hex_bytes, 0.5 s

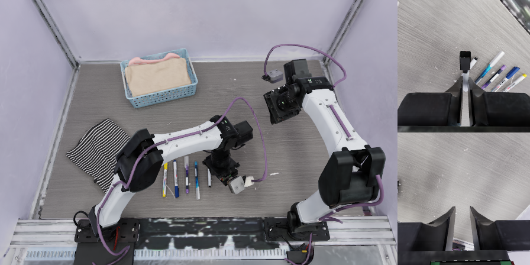R 247 782 492, -18 91 38, 90 0 43, 29. L 39 889 341, 6 96 -29, -82 -12 -56, 8. Camera 949, -2 87 49, 100 2 0

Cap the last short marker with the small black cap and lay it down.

8077FD806802800800A6881D77F82B7F2630C1AFFF
